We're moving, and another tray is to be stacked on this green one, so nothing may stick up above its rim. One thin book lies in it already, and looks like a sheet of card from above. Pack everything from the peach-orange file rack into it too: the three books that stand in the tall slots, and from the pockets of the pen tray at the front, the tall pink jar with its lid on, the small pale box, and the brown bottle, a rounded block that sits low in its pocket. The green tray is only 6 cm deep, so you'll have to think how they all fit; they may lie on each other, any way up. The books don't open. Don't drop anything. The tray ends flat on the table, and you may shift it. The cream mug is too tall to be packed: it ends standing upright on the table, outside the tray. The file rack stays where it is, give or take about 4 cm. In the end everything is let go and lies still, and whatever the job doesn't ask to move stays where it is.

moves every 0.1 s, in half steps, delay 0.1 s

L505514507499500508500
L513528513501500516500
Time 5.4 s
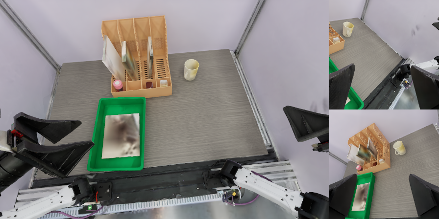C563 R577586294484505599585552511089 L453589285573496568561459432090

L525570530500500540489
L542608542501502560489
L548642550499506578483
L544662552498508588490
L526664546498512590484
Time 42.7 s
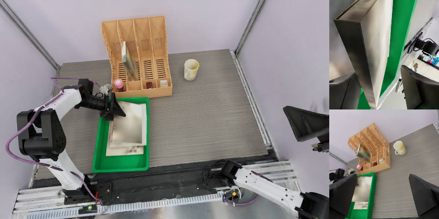C563 R577586294484505599585552511089 L446686338577564505564423505059

L463546509504502547505
L471540509504502541500
L477530510505502531500
L485522511506502525500
L487516511506502519500
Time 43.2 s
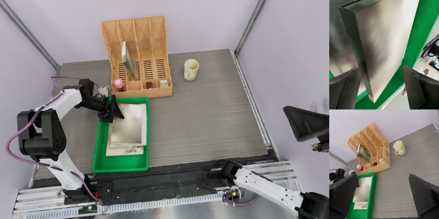C563 R577586294484505599585552511089 L442691338566575505574433506064

L489514511507502517500
L491512511507502517500
L491512511507502517500
L491510511507502515500
L493506511505500510500
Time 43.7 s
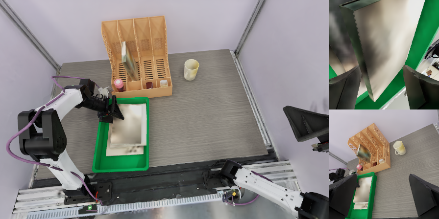C563 R577586294484505599585552511089 L442693338563578504577437505064

L495502510503500506500
L497498510
L499496508
L501494506
L504496504
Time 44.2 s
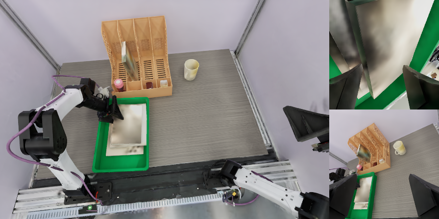C563 R577586294484505599585552511089 L441693339560580505580440504064

hold
hold
hold
hold
hold
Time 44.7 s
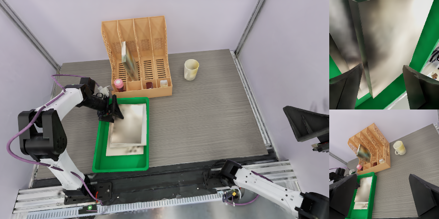C563 R577586294484505599585552511089 L441693339560580506580440503064

hold
L500502496
L500502496
L498502496
L496500496
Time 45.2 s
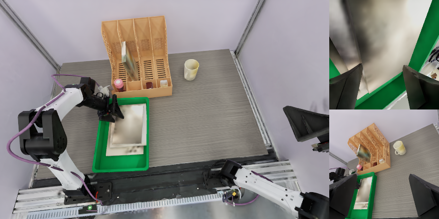C563 R577586294484505599585552511089 L441692339561579506579439503064

L492496495
L482478494
L474462494
L458424494
L446394493504500500500
L451390492516494499500
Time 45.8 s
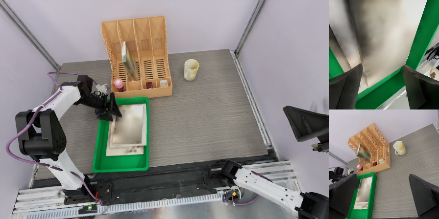C563 R577586294484505599585552511089 L437686341561579506579439504064

L463398489526488498500
L485424489544478498500
L500448498558468497500
L507472515566460500500
L506476543574454503500
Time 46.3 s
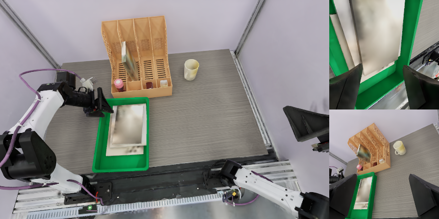C563 R577586294484505599585552511089 L435673337559574531578437500064

L506472567579452511500
L505470577581448519500
L503466581580444529500
L497460584577438535500
L488454587575432541494
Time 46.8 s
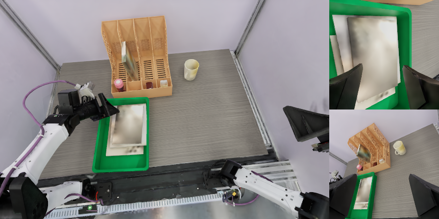C563 R577586294484505599585552511089 L441672341543559568584446494064

L482450587574428545494
L476450588570426546492
L472448588566426546500
L469448598561430541495
L469452602553436541500
